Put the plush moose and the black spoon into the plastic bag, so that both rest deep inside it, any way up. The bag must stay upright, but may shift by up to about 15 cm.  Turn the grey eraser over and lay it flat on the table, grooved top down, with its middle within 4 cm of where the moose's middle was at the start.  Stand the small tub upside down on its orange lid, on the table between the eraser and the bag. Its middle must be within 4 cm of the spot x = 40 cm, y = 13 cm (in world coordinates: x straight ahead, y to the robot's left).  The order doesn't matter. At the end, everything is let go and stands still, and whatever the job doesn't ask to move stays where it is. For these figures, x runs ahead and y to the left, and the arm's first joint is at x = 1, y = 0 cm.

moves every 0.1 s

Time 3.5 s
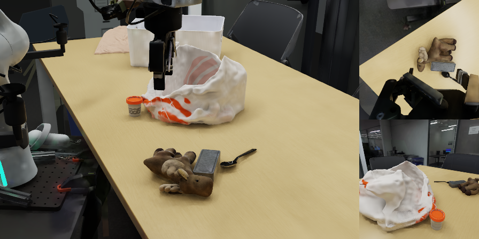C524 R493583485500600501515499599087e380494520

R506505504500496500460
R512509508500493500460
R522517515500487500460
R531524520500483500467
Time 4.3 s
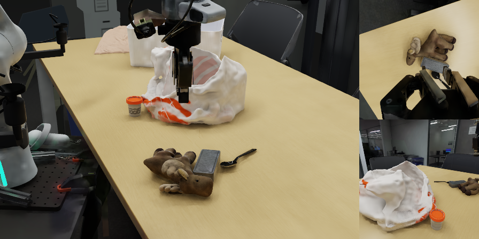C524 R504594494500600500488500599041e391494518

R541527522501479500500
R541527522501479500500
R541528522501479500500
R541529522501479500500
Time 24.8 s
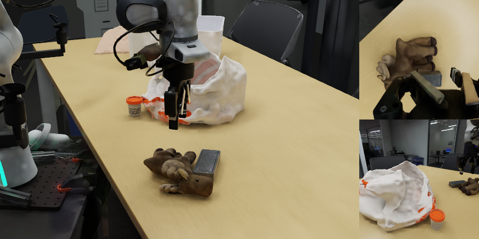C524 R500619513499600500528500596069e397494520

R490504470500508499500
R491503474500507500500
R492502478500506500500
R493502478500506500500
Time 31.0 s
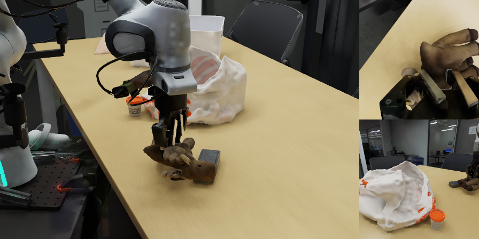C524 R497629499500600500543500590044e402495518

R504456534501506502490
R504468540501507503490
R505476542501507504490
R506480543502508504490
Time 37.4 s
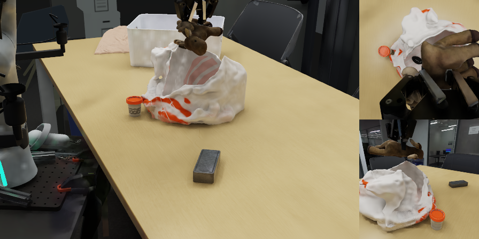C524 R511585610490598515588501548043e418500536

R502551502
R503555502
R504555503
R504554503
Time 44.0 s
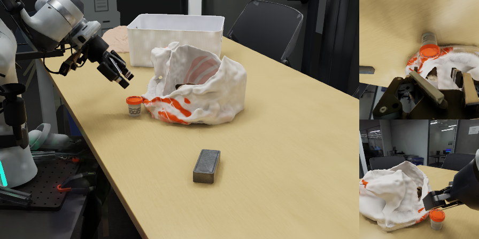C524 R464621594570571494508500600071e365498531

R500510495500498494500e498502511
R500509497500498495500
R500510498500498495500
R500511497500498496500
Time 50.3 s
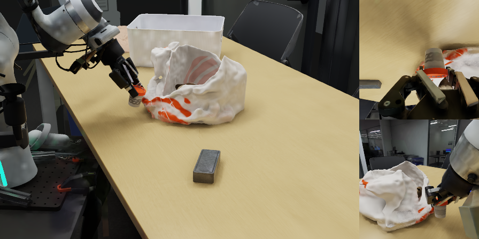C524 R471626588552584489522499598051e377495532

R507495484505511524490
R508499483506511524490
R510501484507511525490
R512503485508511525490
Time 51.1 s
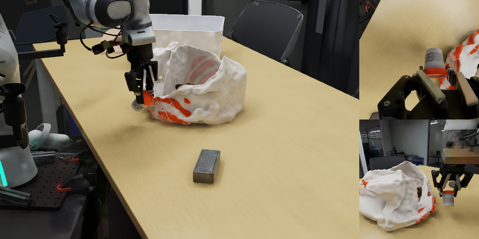C524 R477627572507600496548500588051e390494525

R523508481513511523490
R525509480514511522490
R528511477515511521490
R530513475516511520490
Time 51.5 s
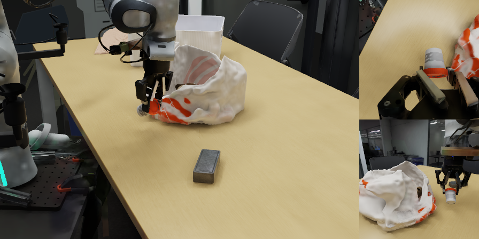C524 R482630564486598510559501581051e401495525

R532516474516511519490
R531517476515510517490
R527513484512507513490
R524512489511505510490
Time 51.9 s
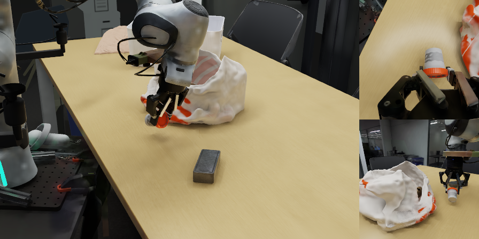C524 R488635554472593523567502574051e414497526

R521509494510504508490
R519507496510504507490
R518505496509504506490
R517504497508503505490
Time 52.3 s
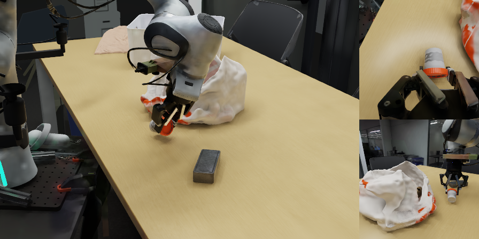C524 R491638551467590529570503571051e422500527

R515501499507502503490
R513501502506501502490
R511502504506501501490
R509503505506501501490
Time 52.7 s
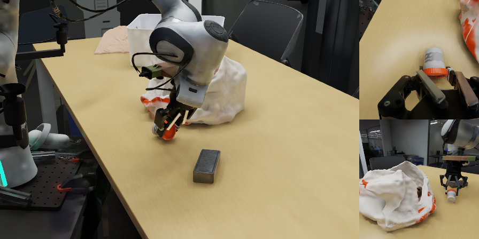C524 R492640550465589531571503570051e425502527

R509504504506501501490
R509503503505501501490
R509502504505500500490
R508502504504500500490
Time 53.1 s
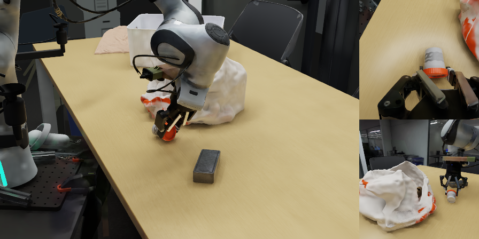C524 R492641549465588532572503570051e426502527

R508502504504500500490
R508502504504500500490
R508502504504500500490
R508502504504501500490
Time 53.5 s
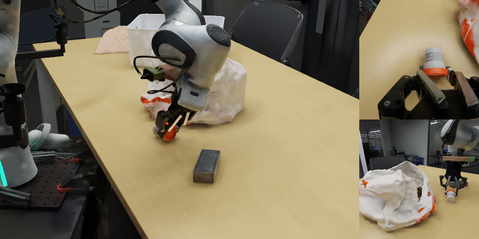C524 R493641550465587534572502570051e427503527

R507502503
R505502502
R503502501
R502502501
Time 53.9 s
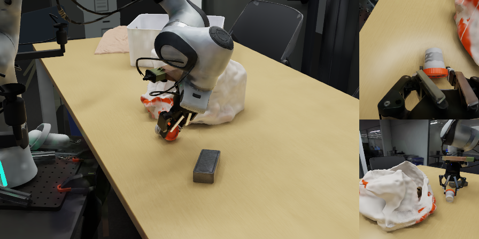C524 R494641550465586536572500569051e428503527

R501502501
R501502501
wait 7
R500502500499500499521
R500501500499500499521
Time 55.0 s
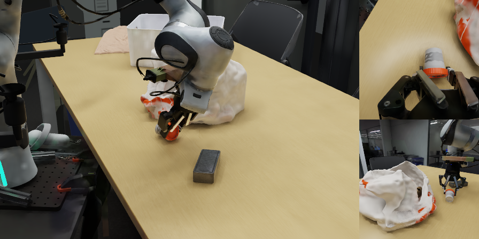C524 R494641550465586536572500570054e429504527

R500501500499500499521
R500500500499500499514
R500498500496500496505
R500495500493500492500
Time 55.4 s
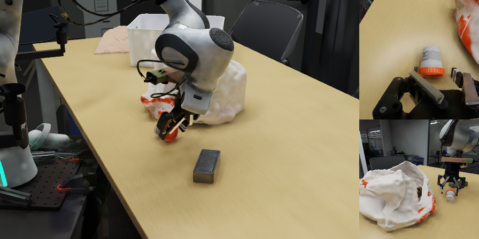C524 R496643551466587535572500570071e429504527

R497494500487500488500
R491492500482500485500
R487489501479501483500
R485486503479501481500
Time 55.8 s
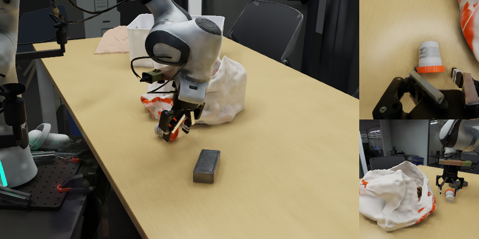C524 R498644551479596520571500570071e424501528

R484485502479501480500
R484486500480501480500
R484488499480501480500
R485489500481502480500
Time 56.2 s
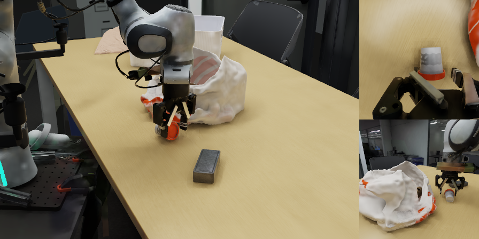C524 R497643551498600498571502571071e415498529

R486490501482502479500
R488491502482502479500
R488492502483502479500
R490492503483501479500
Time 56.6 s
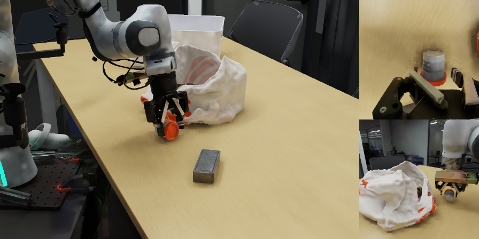C524 R496643551518596478571503571071e412497529

R491493502483501479500
R492492501481501479500
R494493500481502478500
R495494501481501478500
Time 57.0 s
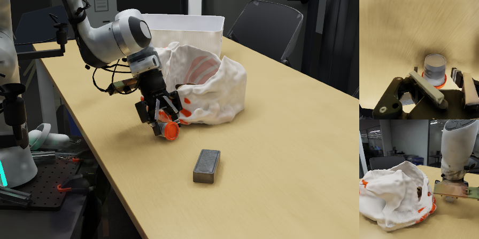C524 R494642551535585461571503570071e411497531

R497496501483501480500
R499497501485500482500
R501497501490500487500
R504496500495500491500
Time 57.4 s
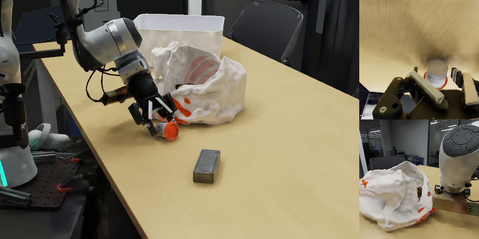C524 R492643552546574450572503569071e413498536

R505495499498500494500
R506494498499500495500
R505494498499499495500
R504495498499499496500
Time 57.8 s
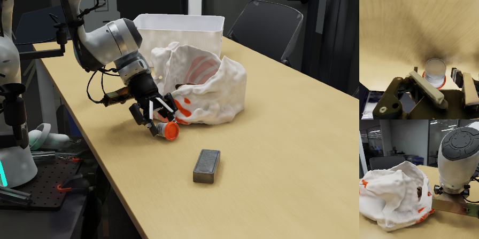C524 R493642552547572449572502569071e414499536

R502496498499499497500
R500497499
R499498499
R498498499
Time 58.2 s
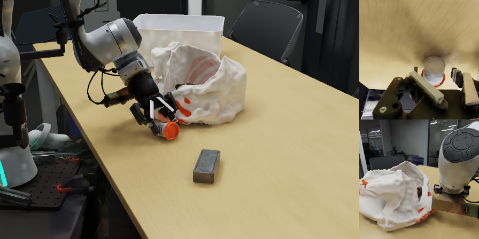C524 R494642552549571449572500570071e414499537

R498499499
R498499499
R498499499
R499499499
R499498499
R499498499
R500498500
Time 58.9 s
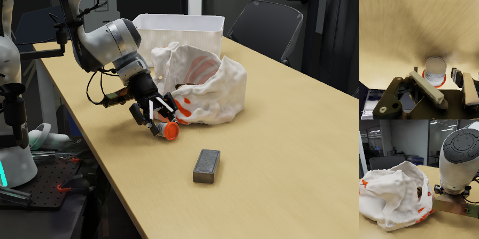C524 R493642552549571449572501570071e414498537

hold
hold
hold
hold
hold
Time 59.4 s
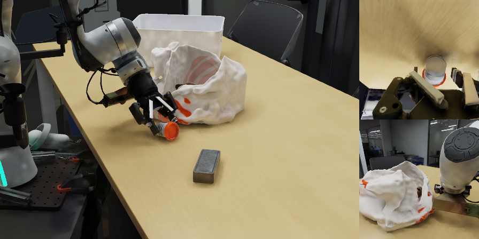C524 R493641552549571449572500570071e413498536

R500501500500500500460
R500500500500500500460
R500500500500500500460
R500500500500500500460
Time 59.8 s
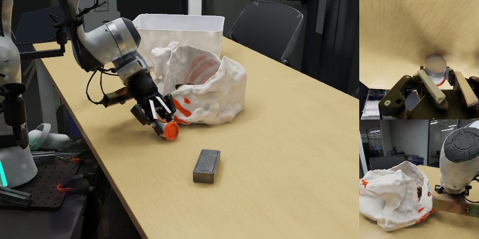C524 R493641552549571449572500570045e413498536

R500500500500500500460
R500500500500500500460
R499493500502500502460
R499485501505500505460
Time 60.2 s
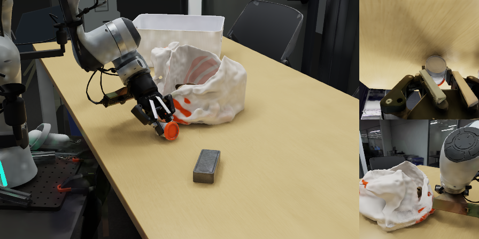C524 R494641552549571449572500570041e412498536

R498485501511500510490
R497486500515500516490
R496488498518500518490
R497489498520500519490
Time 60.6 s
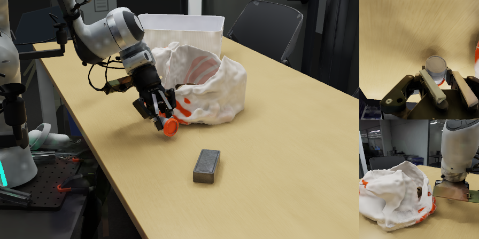C524 R493638552538583459572501569041e407496531

R496491499520500519490
R496491501521499519490
R497492502521499518490
R498493502521498518490
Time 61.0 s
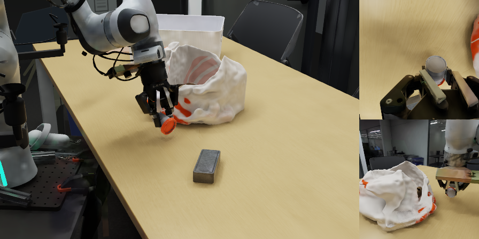C524 R491636552519596477573502568041e403495526

R499494502521498517490
R499495504521498517490
R501496506520498517490
R501496507520498518490
